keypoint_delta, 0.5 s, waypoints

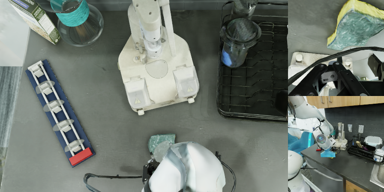R -37 823 122, -28 74 61, -91 0 -41, 50. Camera 888, -10 95 31, 99 10 0

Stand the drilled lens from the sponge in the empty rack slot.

R419468585421515444496487497
